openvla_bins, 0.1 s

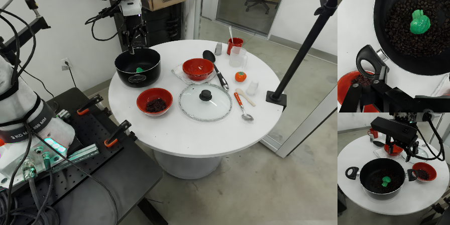R -137 -289 762, 4 65 76, 51 -67 54, 88. Camera 578, -6 -65 -76

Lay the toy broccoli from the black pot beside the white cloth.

125 129 136 128 128 128 255
